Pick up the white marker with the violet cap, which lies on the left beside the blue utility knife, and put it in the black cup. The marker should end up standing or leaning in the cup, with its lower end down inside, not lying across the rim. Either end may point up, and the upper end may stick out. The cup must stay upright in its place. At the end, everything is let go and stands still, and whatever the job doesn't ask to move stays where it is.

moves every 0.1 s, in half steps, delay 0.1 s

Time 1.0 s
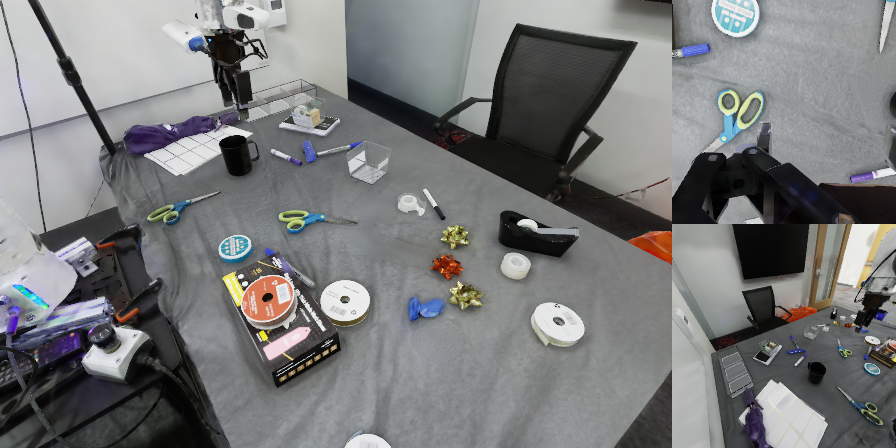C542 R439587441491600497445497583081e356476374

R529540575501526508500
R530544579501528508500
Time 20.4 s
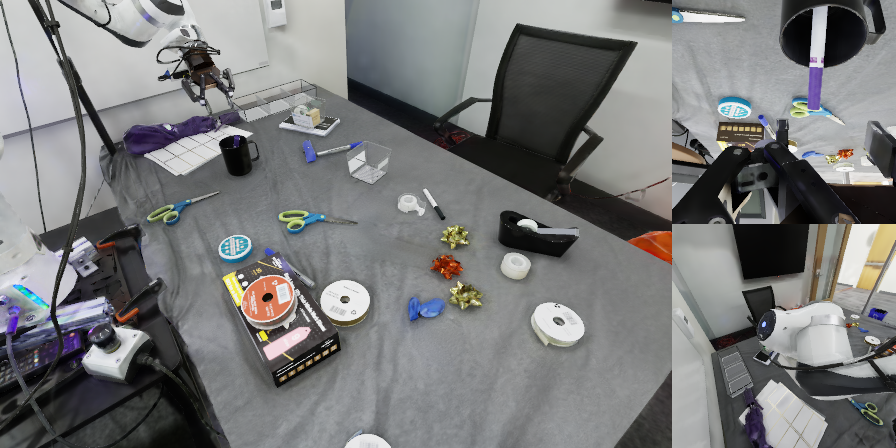C542 R413605490539573444582500557060e347505427

R503506506
R502504504
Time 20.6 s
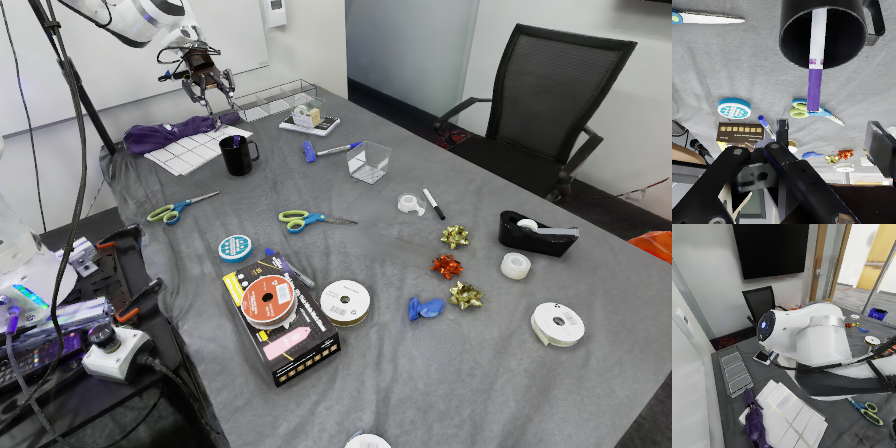C542 R413605490539573443582500557060e347506427

hold
hold
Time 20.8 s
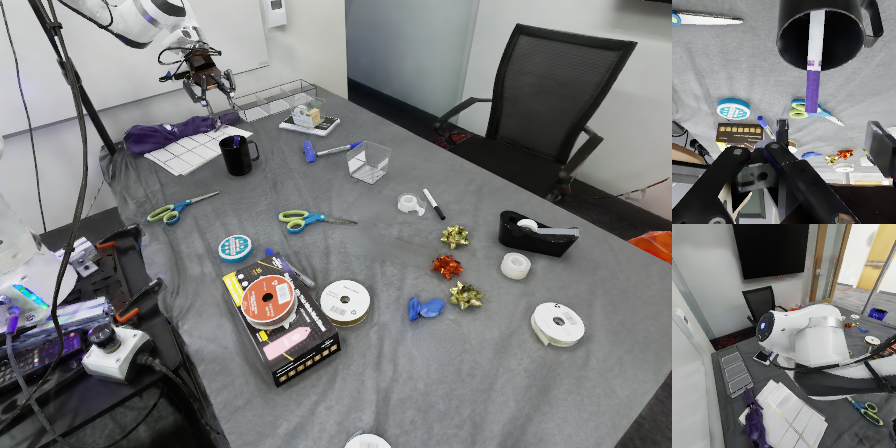C542 R414605491539573443582500557060e347506428

hold
hold
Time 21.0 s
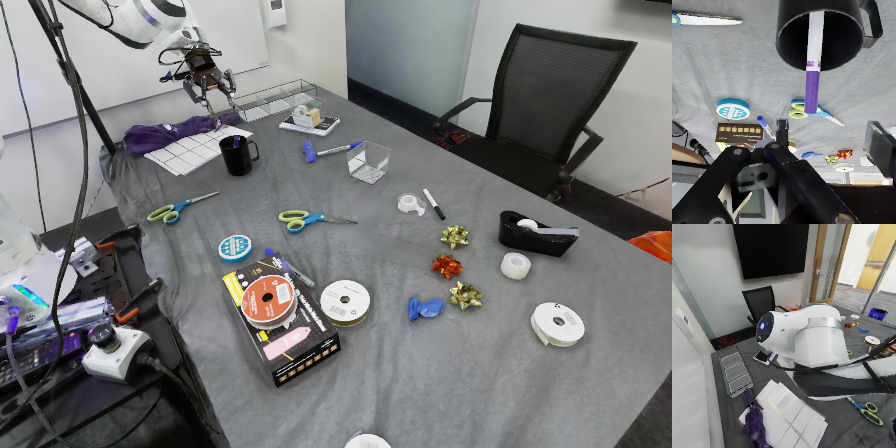C542 R414606491539573443582500557060e347507428

hold
hold
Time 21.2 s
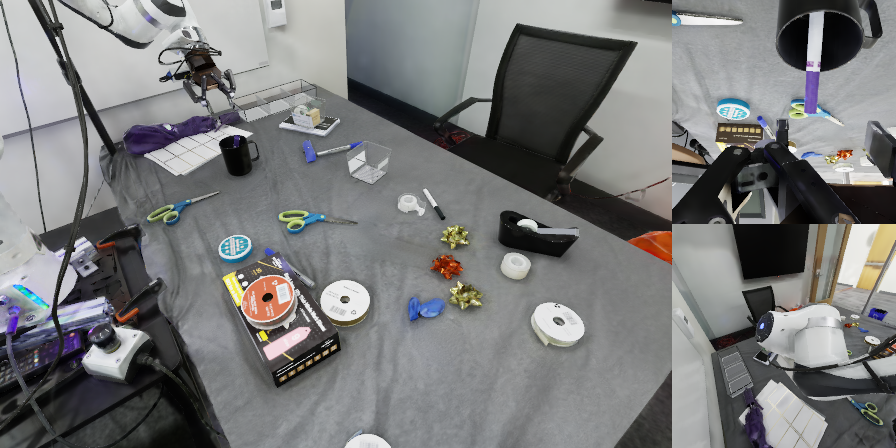C542 R414606491539573443582500557060e347507428

hold
hold
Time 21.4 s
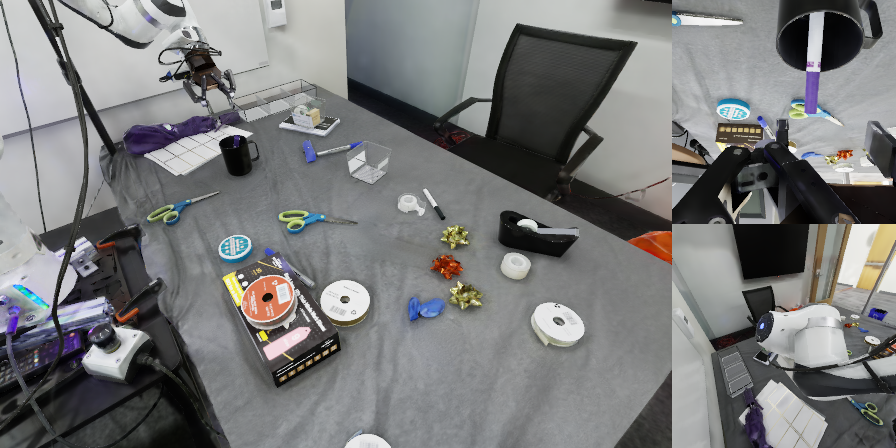C542 R414606491539573443582500557060e347507428

hold
hold
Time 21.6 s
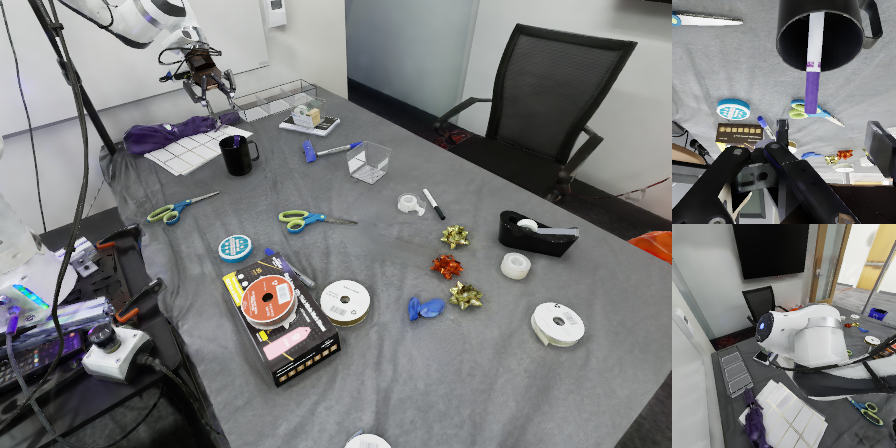C542 R414606491539573443582500557060e347507428

hold
hold
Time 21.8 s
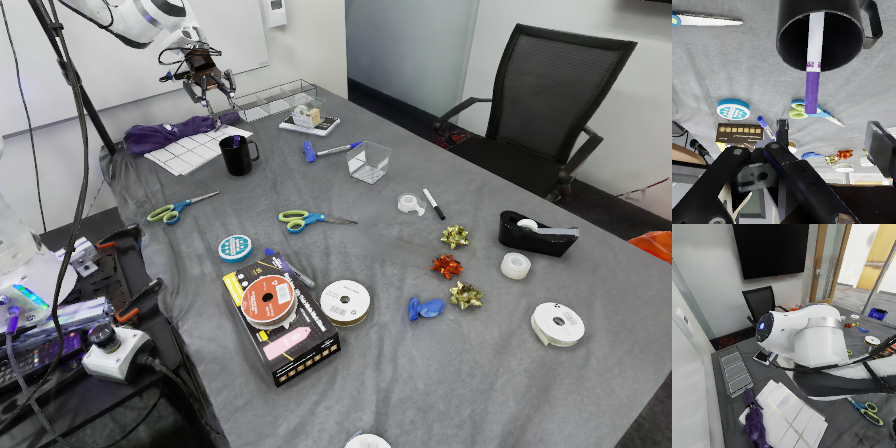C542 R414606491539573443582500557060e347507428

hold
hold
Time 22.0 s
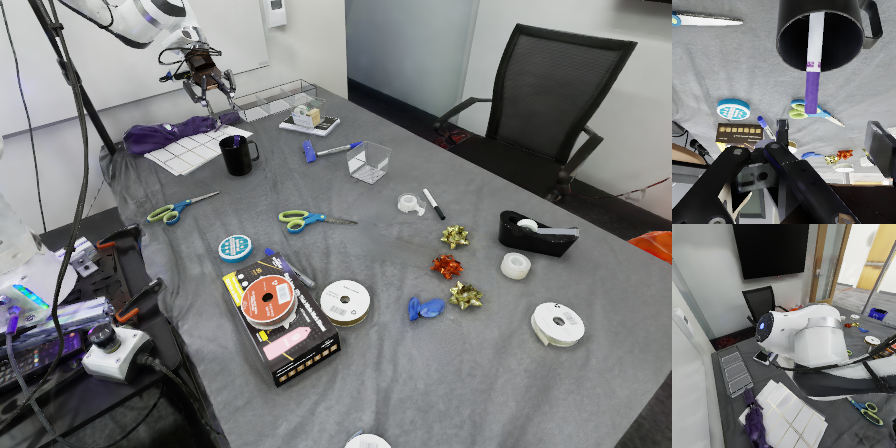C542 R414606491539573443582500557060e347507428

hold
hold
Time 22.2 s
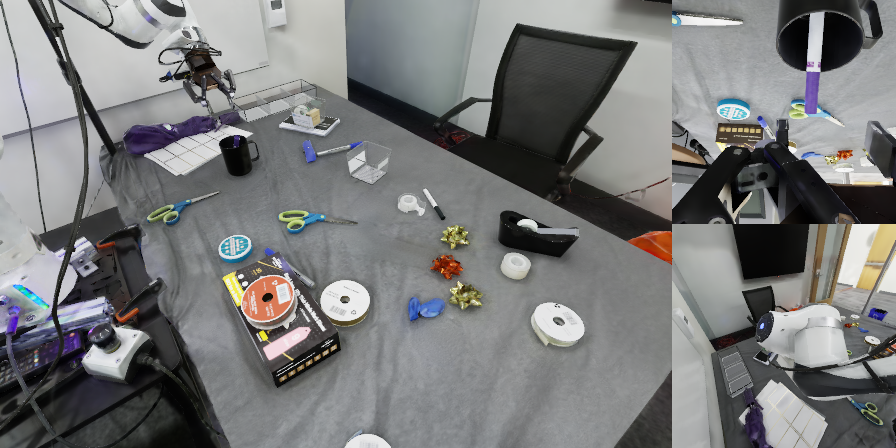C542 R414606491539573443582500557060e347507428

done
